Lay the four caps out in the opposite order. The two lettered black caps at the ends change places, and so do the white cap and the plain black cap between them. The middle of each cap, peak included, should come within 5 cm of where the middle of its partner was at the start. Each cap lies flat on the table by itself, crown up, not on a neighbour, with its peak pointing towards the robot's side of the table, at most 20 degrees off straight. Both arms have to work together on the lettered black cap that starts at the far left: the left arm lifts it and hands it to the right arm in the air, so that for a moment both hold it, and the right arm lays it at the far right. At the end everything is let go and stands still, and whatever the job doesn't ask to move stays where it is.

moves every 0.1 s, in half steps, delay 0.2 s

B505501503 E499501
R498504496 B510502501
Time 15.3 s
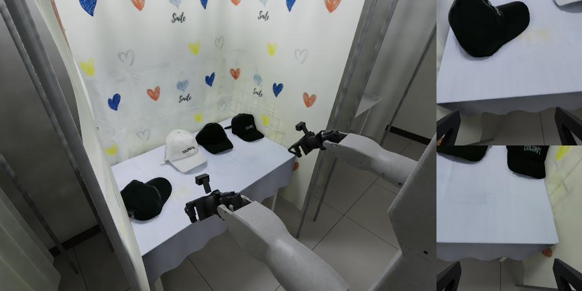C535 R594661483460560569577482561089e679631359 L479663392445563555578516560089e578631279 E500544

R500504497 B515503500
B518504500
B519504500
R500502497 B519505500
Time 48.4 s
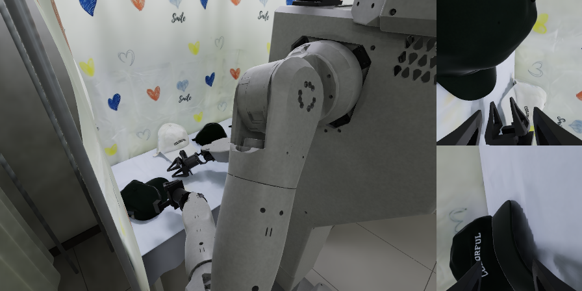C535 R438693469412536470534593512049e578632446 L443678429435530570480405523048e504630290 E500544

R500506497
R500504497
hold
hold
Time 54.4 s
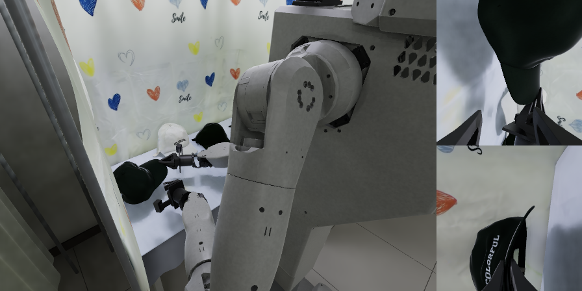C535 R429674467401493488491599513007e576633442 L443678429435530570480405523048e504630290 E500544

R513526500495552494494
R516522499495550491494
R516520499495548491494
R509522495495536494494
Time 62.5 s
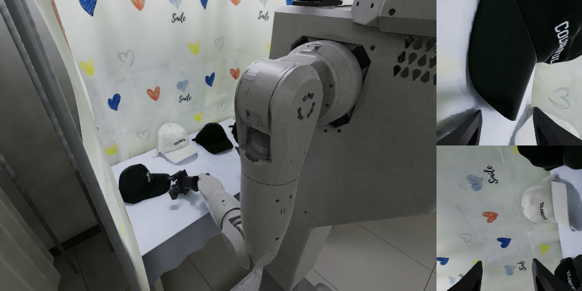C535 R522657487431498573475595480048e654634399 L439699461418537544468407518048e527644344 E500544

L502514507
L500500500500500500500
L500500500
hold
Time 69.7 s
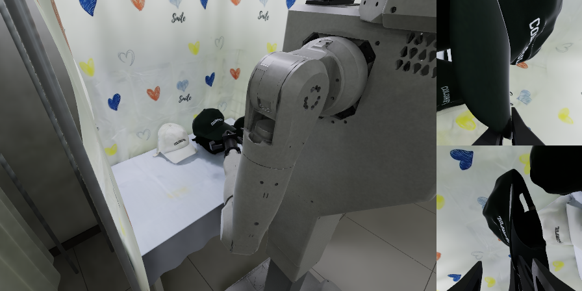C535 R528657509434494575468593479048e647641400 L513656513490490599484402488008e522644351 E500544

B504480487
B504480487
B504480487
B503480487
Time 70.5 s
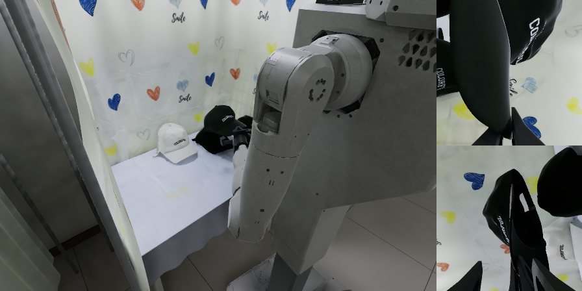C535 R543657518438494579467593481048e655641402 L527656522496490599484402489008e527644360 E500544

B503480488
B503480487
B503480487
B503481487
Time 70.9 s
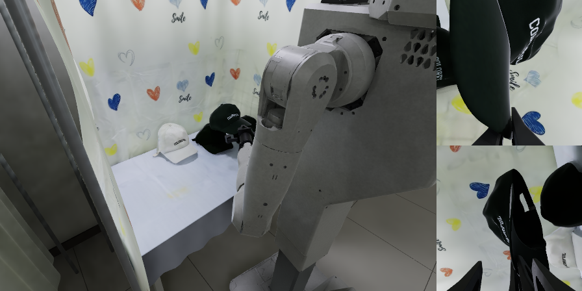C535 R550657522441494580467593482048e659641404 L535656527498490599484402490008e531644365 E500544

B503481487
B502486491
B501490495
B500494498
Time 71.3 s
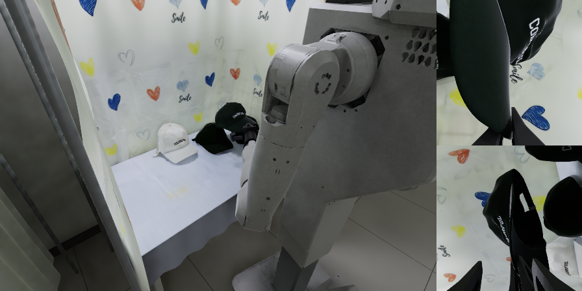C535 R557657526443494582466593483048e663641405 L542656531501490599483402490008e533644369 E500544

hold
hold
hold
hold
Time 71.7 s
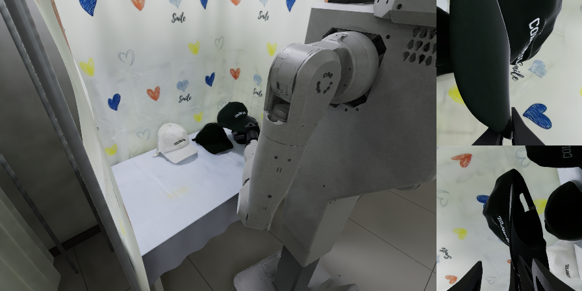C535 R559657527443494582466593483048e664641405 L544656532501490599483402490008e535644371 E500544

R496502507502500496500
R494504517503500495500
R484504535503500490500
R477500549505500487500
R472492555505500491500
R472492555
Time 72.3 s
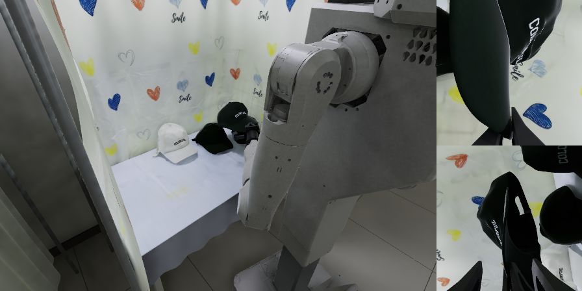C535 R558659530443497582471594483048e663641408 L544656532501490599483402490008e535644371 E500544

R474498543
R476498533
R484498519
R489500508
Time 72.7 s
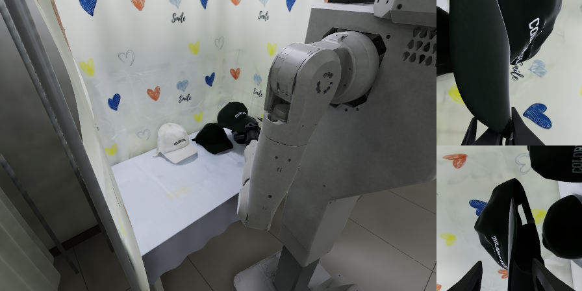C535 R554658540443497582475596485048e659643416 L544656532501490599483402490008e535644371 E500544

R495502502500500500460
R497504501500500500460
R498502499500500500465
R499500502500500500485
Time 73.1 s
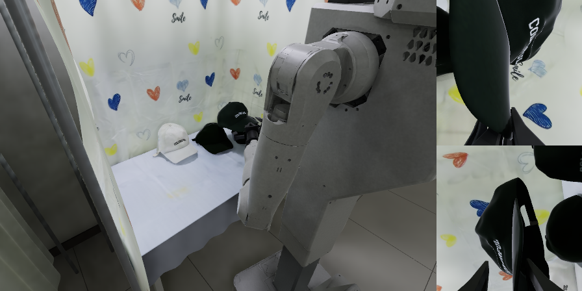C535 R552657542443497582474596486025e657643419 L544656532501490599483402490008e535644371 E500544

L499504502
L500504500
L500504500
L500504500
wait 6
L500502500500500500540
L501504498500500500540
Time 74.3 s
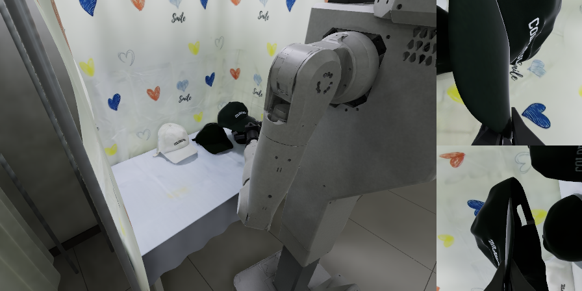C535 R552658542443498582475596485005e656643419 L544655532502490599483402490008e535644371 E500544

L500504487501500498534
L498506477501500498513
R503494504504502500497 L498508461
R505492507505506498497 L498514447
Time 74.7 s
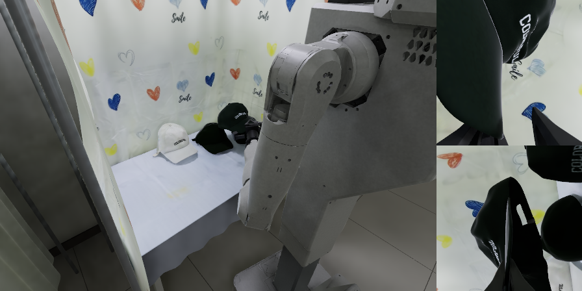C535 R552659542443499582475596484004e656643418 L545655532502489599483402489046e535644369 E500544

R516474522514514494497 L496510451497498501500
R525458531522522491497 L496506464
R543430522530530490497 L487492491497496501500
R556416509531534489497 L478480509499492502500
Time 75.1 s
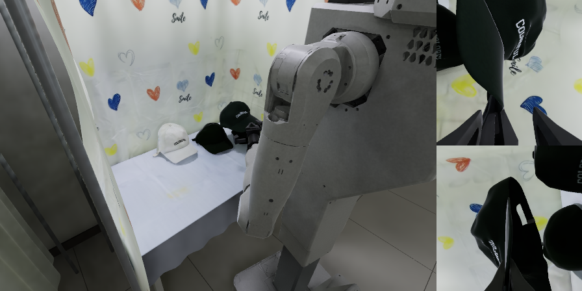C535 R554657544448495585478597492004e656643418 L545656523501489599483402489047e534644363 E500544

R575418469529526488497 L469494529505488503500
R580436436522516487497 L463514542509486505500
R578462405516500481497 L478554552504486505500
R568480398511492479497 L490586551500486504500
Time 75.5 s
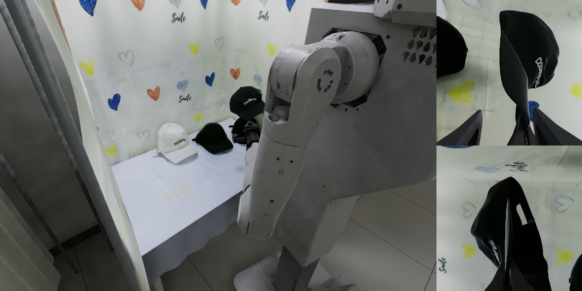C535 R566639544465479591486598517004e659642414 L541653525496487599486402487047e535644363 E500544

R543490430506492483497 L500562531499492502500
R531496439506490485497 L509564531487494500500
R527492438507488486497 L513576536479492502500
R524492445511490488497 L521598547463492501500
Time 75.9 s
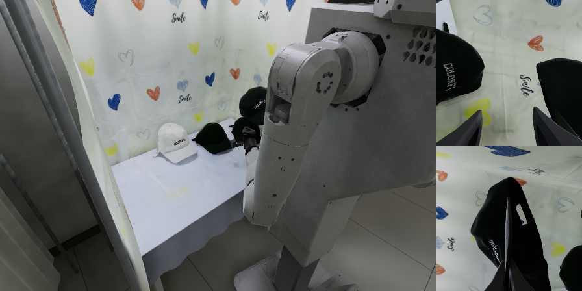C535 R577635527459478589497597523004e678636403 L539667533488487599490401486047e540644375 E500544

R517504462507494490497 L530596547455492500500
R505510485 L538580544455494500500
L536566543457494501500
L529544535466494501500
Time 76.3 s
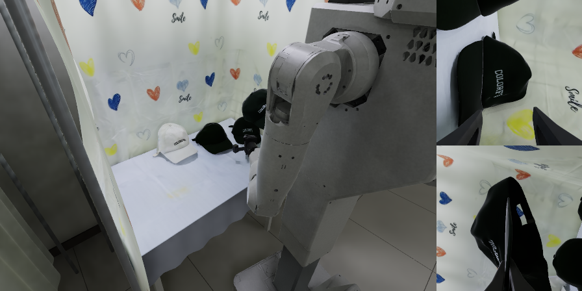C535 R581634518453477585503596528004e687632400 L542687540482515597492401513047e544644383 E500544

L519530528475494501500e494494546
L511518514487498500500e485498526
L504512506494500499500
L490504502
